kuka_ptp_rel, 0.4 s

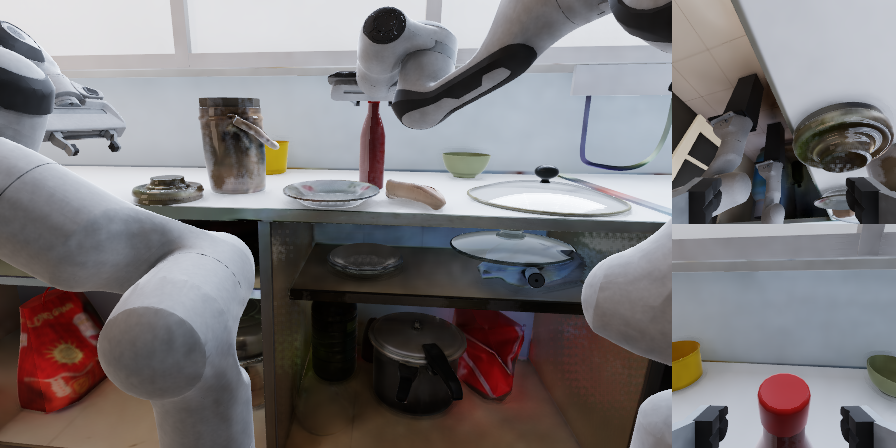R joints -38 6 75 -103 -74 147 125, 596 91 870, 91 7 -40, 7 -100 -1, 67. L joints -83 -57 89 -63 20 48 -19, 371 650 776, -20 -66 -72, 95 -30 0, 78. Camera -387 71 839, 96 11 -26, 11 -99 0

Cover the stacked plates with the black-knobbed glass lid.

R: PTP_REL {A1 8.11, A2 -19.61, A3 -15.96, A4 -11.22, A5 29.51, A6 11.66, A7 -15.23}
R: GRIP(77.8)
L: GRIP(78.0)
